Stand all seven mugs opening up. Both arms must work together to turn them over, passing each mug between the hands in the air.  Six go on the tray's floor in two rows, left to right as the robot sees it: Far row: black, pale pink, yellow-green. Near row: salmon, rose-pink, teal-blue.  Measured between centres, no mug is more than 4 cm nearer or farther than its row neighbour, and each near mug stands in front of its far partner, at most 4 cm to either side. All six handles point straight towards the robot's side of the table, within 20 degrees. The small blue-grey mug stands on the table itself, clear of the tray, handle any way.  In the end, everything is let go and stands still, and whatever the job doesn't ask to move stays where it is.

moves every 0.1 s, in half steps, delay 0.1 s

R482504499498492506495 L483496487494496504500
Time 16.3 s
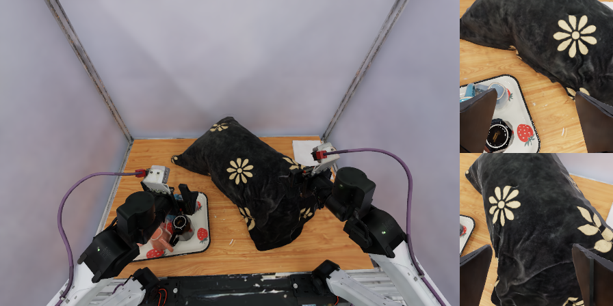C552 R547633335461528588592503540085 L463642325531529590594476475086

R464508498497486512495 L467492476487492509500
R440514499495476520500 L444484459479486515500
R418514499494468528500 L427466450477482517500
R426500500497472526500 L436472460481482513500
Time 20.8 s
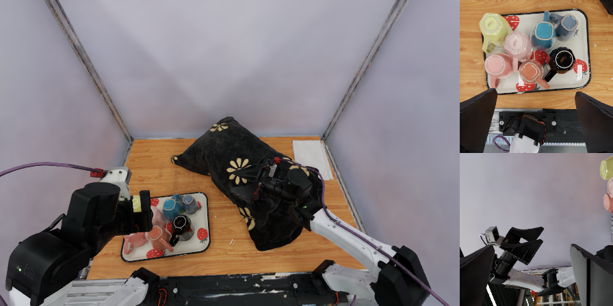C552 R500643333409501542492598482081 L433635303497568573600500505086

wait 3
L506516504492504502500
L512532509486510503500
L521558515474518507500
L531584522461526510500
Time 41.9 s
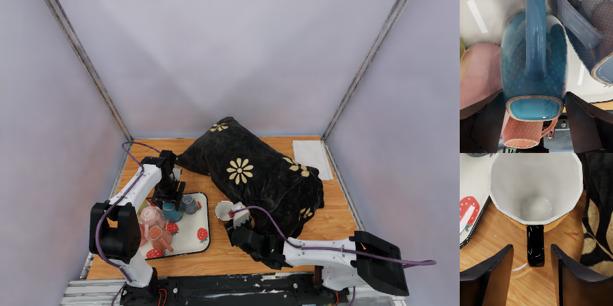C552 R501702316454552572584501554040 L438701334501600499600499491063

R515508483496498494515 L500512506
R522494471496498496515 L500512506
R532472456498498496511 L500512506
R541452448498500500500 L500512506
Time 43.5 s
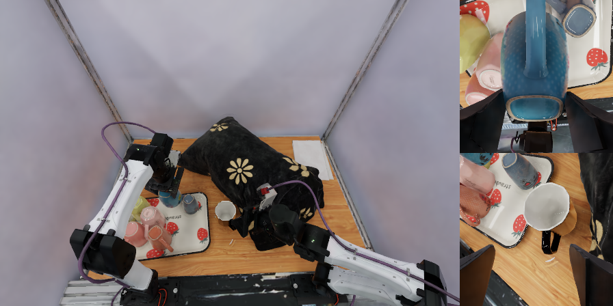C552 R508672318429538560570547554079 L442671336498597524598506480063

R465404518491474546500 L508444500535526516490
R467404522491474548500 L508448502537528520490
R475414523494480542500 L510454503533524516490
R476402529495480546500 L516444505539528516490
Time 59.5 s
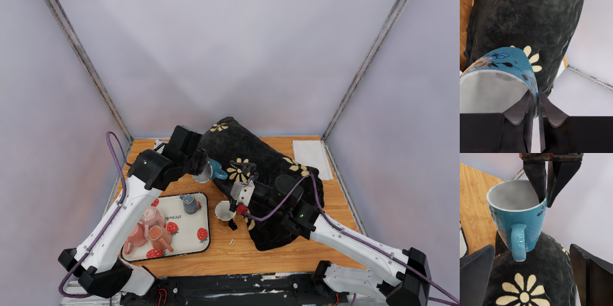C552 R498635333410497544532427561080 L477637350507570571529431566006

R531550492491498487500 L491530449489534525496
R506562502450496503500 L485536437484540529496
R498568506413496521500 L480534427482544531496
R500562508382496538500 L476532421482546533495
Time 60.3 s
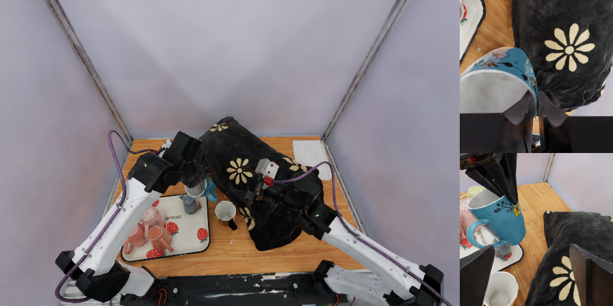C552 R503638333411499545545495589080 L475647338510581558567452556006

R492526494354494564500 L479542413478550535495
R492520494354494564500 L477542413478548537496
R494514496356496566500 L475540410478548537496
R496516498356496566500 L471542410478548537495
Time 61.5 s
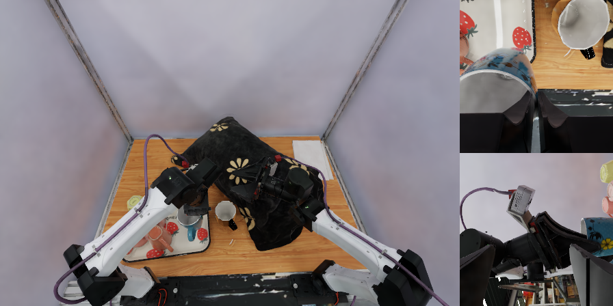C552 R500640332409500543493599486080 L474669314501595531600496508006

R506524506492500500500 L469558472499506510496
R506530508492500498500 L481554485504504506496
R506532508492500496500 L486556491506504504496
R504530508494500496500 L483566489504504506496
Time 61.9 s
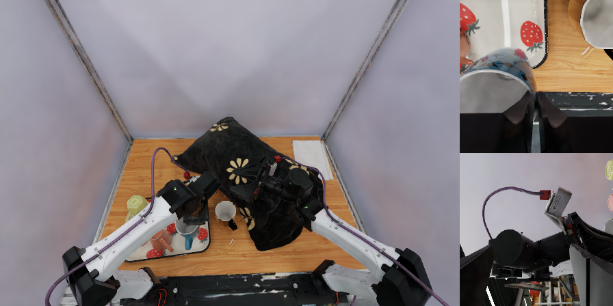C552 R500640332409499542492598484080 L472680312501595530600497507006

R502524504 L481562487502504508496
R500514500 L482536491502504508496
R500504500 L484526491502502508496
L482522491502502508495
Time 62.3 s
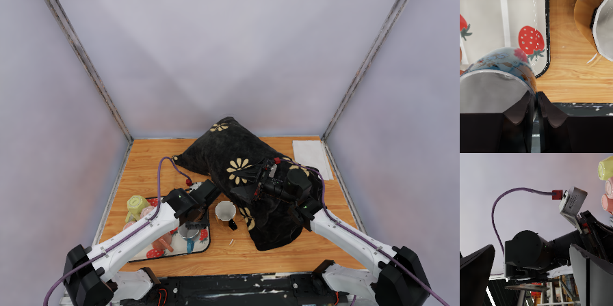C552 R501643333409502542493598482080 L473688312502595531600496506006

L477528485499502510496
L473528482497502512496
L475524483499502510496
L475520483499502510496
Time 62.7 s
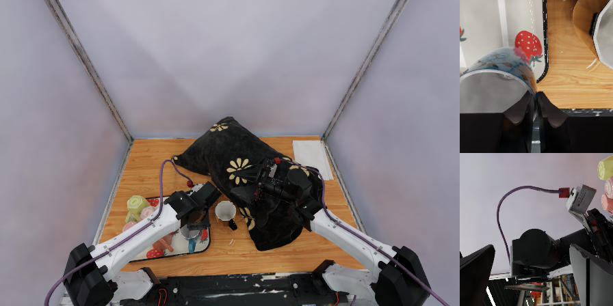C552 R501643333409502542493598482080 L473693313502595531600496506006

L475520483499502510496
L475518483499502512496
L475514483499502510496
L475508483497502512496
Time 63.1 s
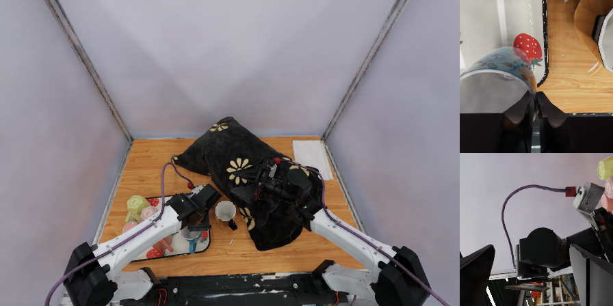C552 R501643333409502542493598482080 L473695313503595532600495506006

L473504482497502512496
L473502482497502512496
L473502480497502512496
L471502480497502512496
L473502480497502512496
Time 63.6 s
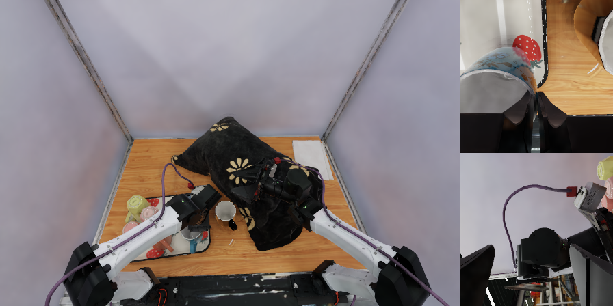C552 R501643333409502542494598482080 L473696313502595532600496506006

L475500483497502510496
L483502487498500508496
L488502491498500506496
L494502496
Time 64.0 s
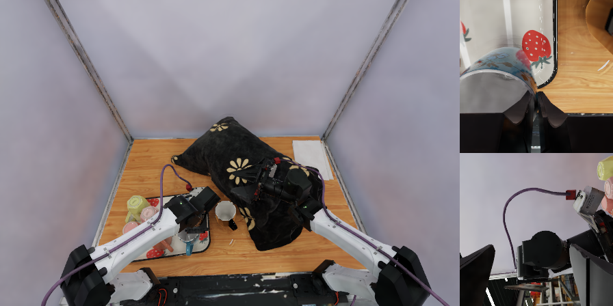C552 R501643333409502542494598482080 L470696311499595531600500505006

hold
hold
hold
L504500502
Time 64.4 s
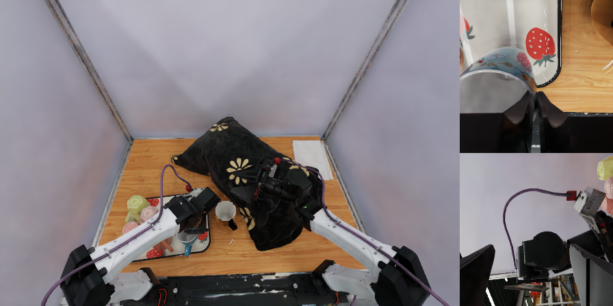C552 R501643333409502542493598482080 L470696310498595531600501505006

L504500502
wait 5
L504506504504500498496
L504512506508500498496
L506518508510500501496
L506522508512498499496
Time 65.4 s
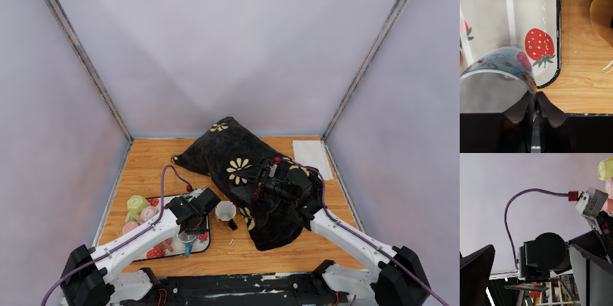C552 R501643333409501542493598482080 L470697310497595532600501504006

L506516508512498499496
L503514510510496497496
L503510510508496496496
L501512510506496496496
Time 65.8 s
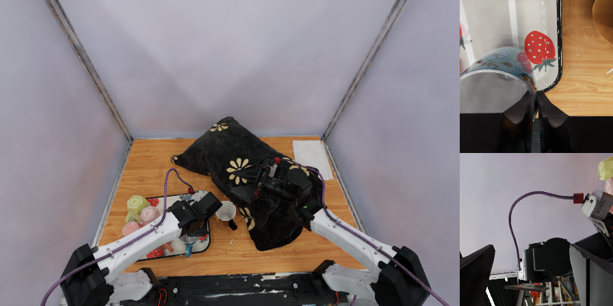C552 R501643333409501542493598482080 L470699310497594534600502503006

L503512510506496496522
L503512510506496496522
L503512510504496496519
L502508506
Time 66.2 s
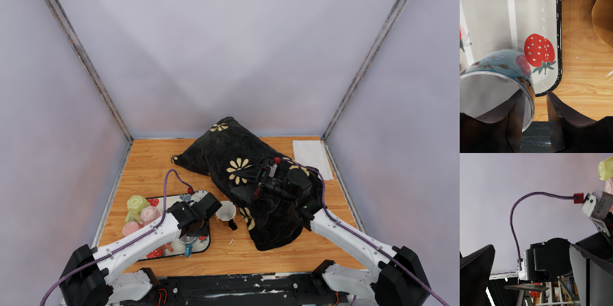C552 R501643333409501542493598482080 L470700311497593536600502503026

L502508504
L500508502
L500504500
L500488500500498500514
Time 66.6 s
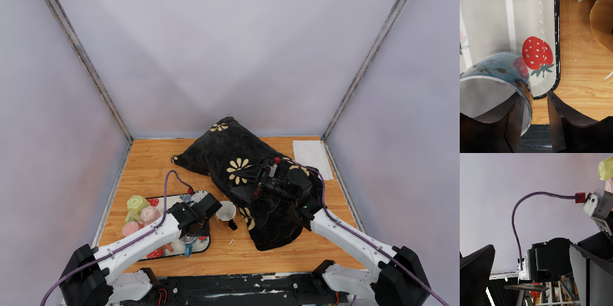C552 R501643333409501542493598482080 L471701311498593537600501504026

L500474498500500500514
L500452498500500500510
L500428500
L500412504498490496500
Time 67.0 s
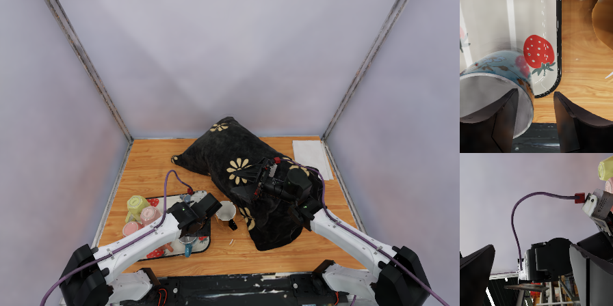C552 R501643333409501542493598482080 L471696312498593537600500505040

L496412500492482496500
L476422491484470495540
L461432484476462495540
L437458477470456494530
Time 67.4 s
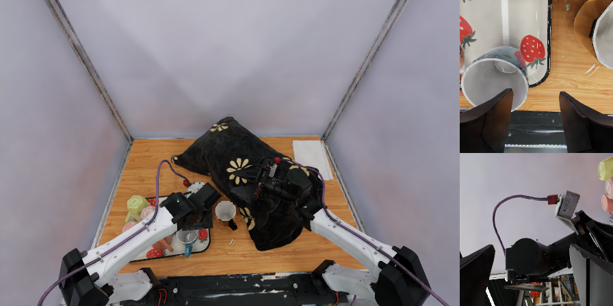C552 R501643333409501542493598482080 L470685314497593536599497516078

L424476470468456492500
L414492465468458490500
L412494463473460486500
L438498463477474489500
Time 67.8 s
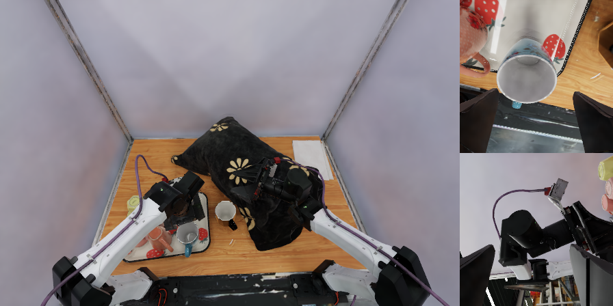C552 R501643333409501542493598482080 L456683314493596526591496542081

L438506461475476489500
L436510464473478488500
L446510467477482489500
L444506469479482489500
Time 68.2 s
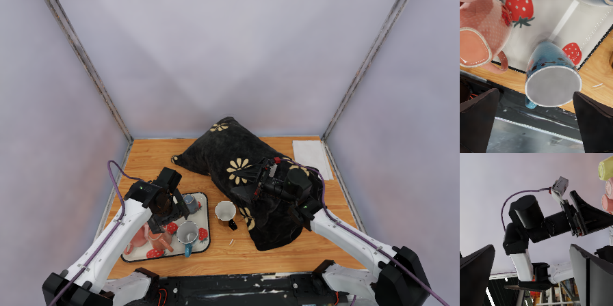C552 R501643333409501542493598482080 L444684312492598516580497560081

L454504467481486487500
L452504469481486487500
L468504470483492489500
L480502471485496489500
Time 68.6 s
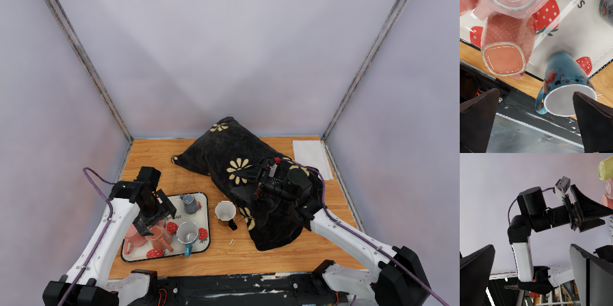C552 R501643333409501542493598482080 L435685311493599510572498569081

L485502473485498489500
L483502473485496489500
L483502475485496489500
L489504475485498489500
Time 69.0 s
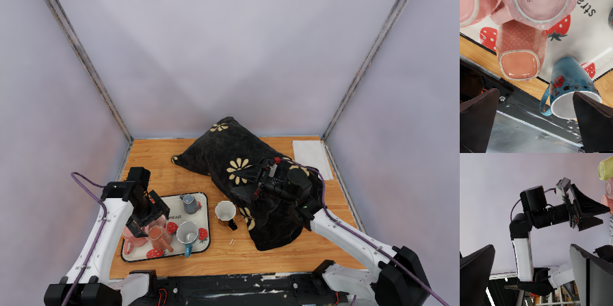C552 R501643333409501542493598482080 L430686310494600508568498573081

L493504478485500489500
L493504478485500489500
L495504478485498489500
L497504480487500489500
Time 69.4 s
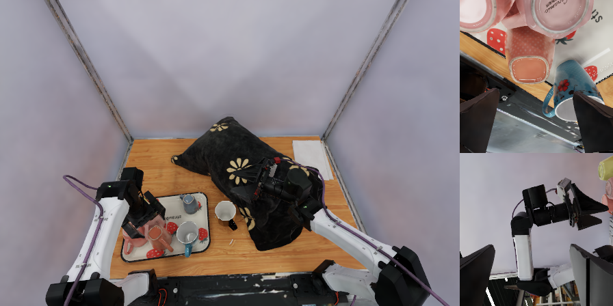C552 R501643333409501542493598482080 L427686310495600506565499576081

L503502480489502489500
L509502482489504489500
L511500483489504489500
L513500483491504489500
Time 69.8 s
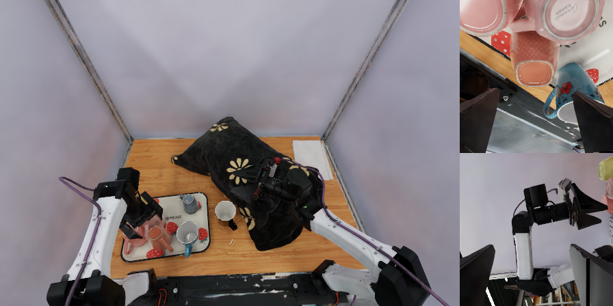C552 R501643333409501542493598482080 L426686309495600505565500576081

L511500483490504491500
L511500483490504491500
L511500485490504491500
L507500488492502494500
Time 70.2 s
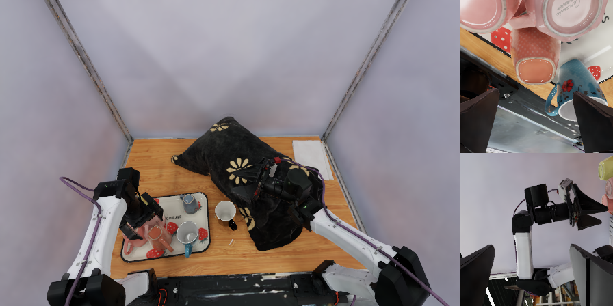C552 R501643333409501542493598482080 L427686308498600502565500576081

L504500494
hold
hold
hold
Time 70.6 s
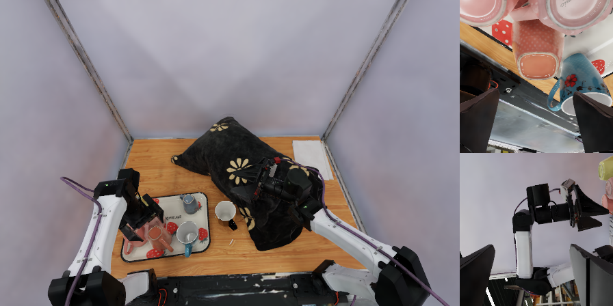C552 R501643333409501542493598482080 L428687307500600499566501575081

hold
L502528502
L504558502
L504578502
L501578510508500502500
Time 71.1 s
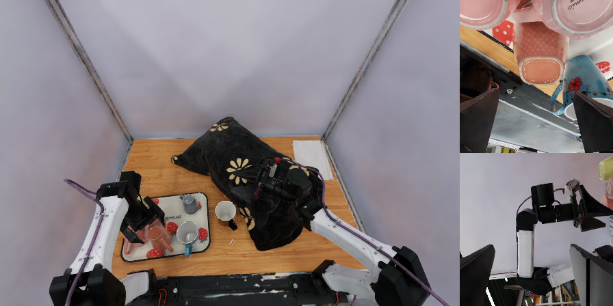C552 R501643333409501542493598482080 L428693304500600495566504575081

L499560522512500503500
L499546526514500503500
L499530526514500503500
L499522520510500503500
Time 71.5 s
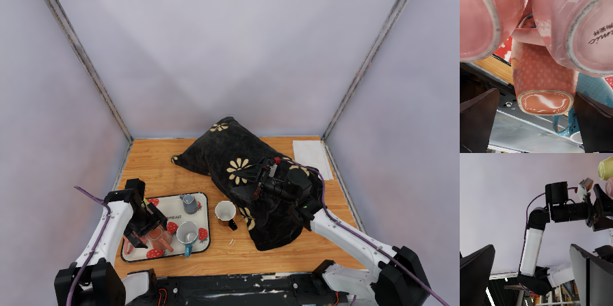C552 R501643333409501542493598482080 L428701305500600497566502575081

L499514516508500502460
L501510512506500502460
L501508510504500502460
L500508506504500502460
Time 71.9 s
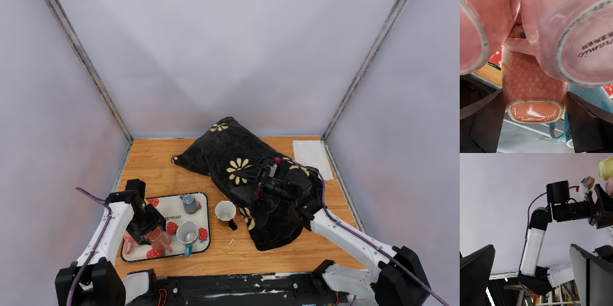C552 R501643333409501542493598482080 L428702306501600499566500575064

L500508506504500502460
L500508506502500502460
L500478504
L500446504
L500406506506500498490
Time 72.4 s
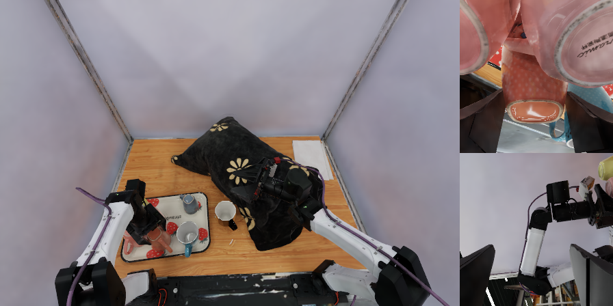C552 R501643333409501542493598482080 L428701306501600499566500575064

L500368508510500495490
L502360504517502483490
L504366496524506471490
L504374492532508462490
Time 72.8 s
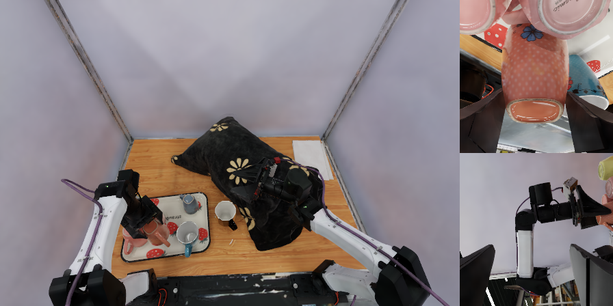C552 R501643333409501542493598482080 L428685308506600504565493575064

L510376495538512456490
L522394501540516460490
L534412504542518464490
L542426506542518466490
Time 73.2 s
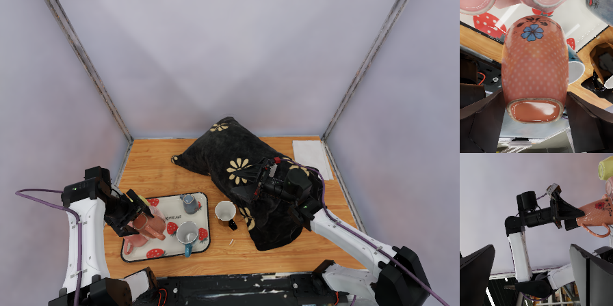C552 R501643333409501542493598482080 L426672308522596518563472572064

L540428510546514468490
L549420527544512464490
L560416539542514458490
L577416554535514454490
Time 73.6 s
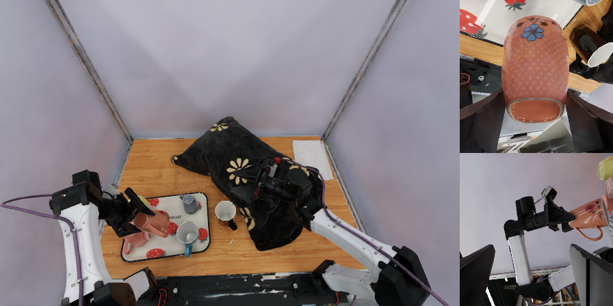C552 R501643333409501542493598482080 L430666310535589530561454564064

L587422563527512451490
L573436552520510459490
L573434556526504457490
L573428562534502456490
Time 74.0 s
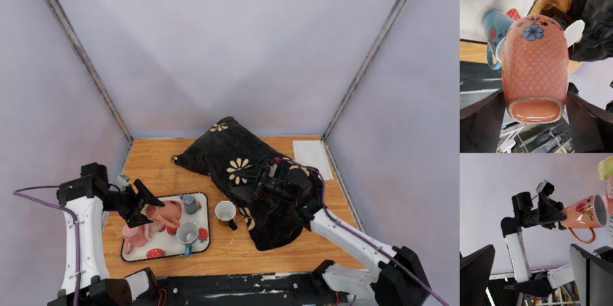C552 R501643333409501542493598482080 L440661315551580531556441558064

L561432555534502462490
L571430558536504456490
L573432560537504452490
L565440550532504458490
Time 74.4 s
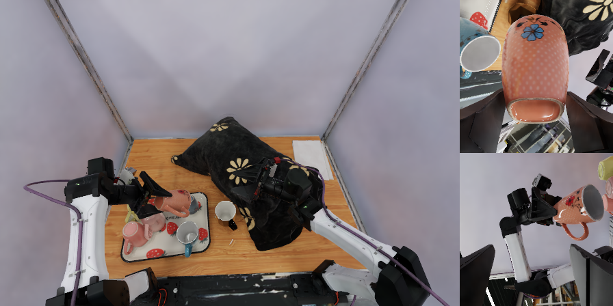C552 R501643333409501542493598482080 L447658323562569538548429551064

L571428552539506454490
L573418556543506450490
L564422544540506456490
L564416546542508456490
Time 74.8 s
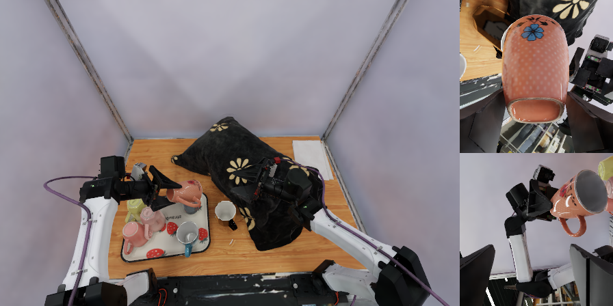C552 R501643333409501542493598482080 L456656330571555544536418545064

L558412545542508458490
L560412541542510458490
L547416527538512466490
L537416522538512470490
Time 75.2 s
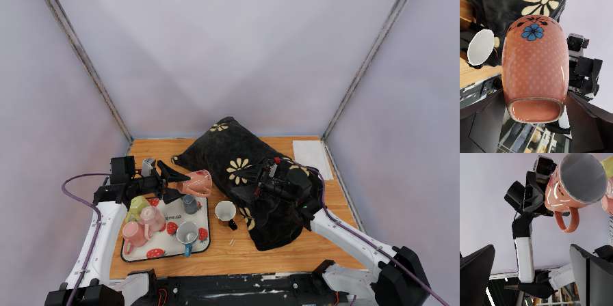C552 R501643333409501542493598482080 L463654337577541548524411538064

L533416516537512474490
L536422510535512476490
L534428506531512478490
L528430504531512480490
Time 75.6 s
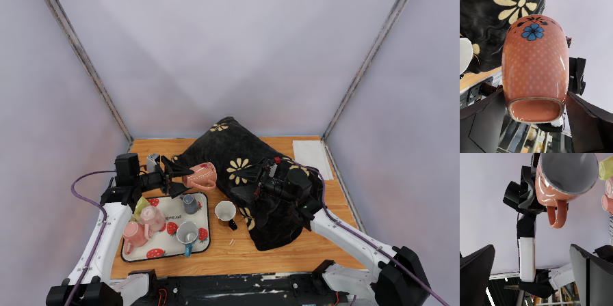C552 R501643333409501542493598482080 L467650341580532551516407532064

L524432503531512482490
L524434501531512484490
L526438499529512484490
L522444499527512485490
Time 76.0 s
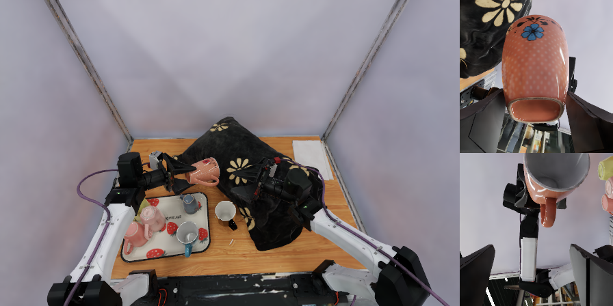C552 R501643333409501542493598482080 L469648342582524552511404527064

L516448495525512489490
L510452495523510491490
L508454492520510493490
L509458490518510495490
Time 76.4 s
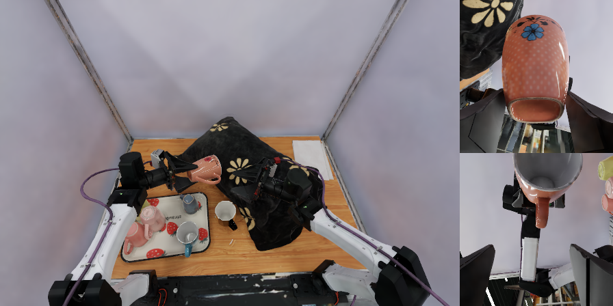C552 R501643333409501542493598482080 L470646343583521552508404525064

L509460490518510495490
L508464492518508497490
L506468494516506497490
L504474496512504499490
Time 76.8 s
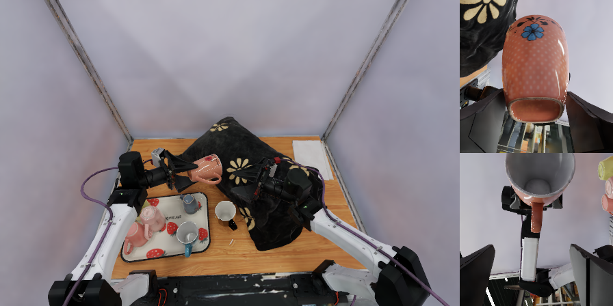C552 R501643333409501542493598482080 L471644342585517549508402521064

L500480498510500501490
L500486500506498500490
L498488502
L498488500
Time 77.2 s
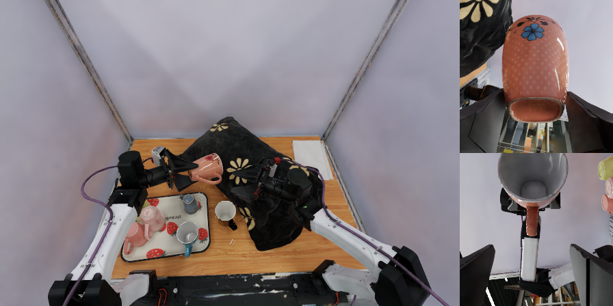C552 R501643333409501542493598482080 L471642342586515549507402518064

L498490500
L498492500
L498494502
L498498504
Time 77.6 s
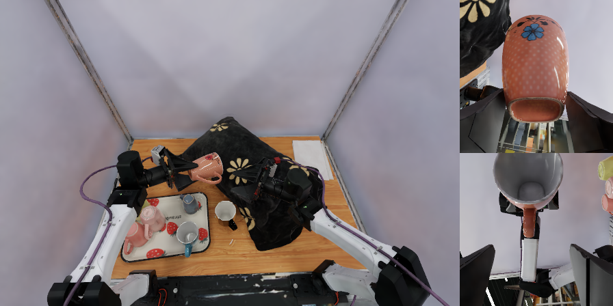C552 R501643333409501542493598482080 L471641341586514549507402516064

L498502504
L498504504
L498506504
L498506504
L500504504
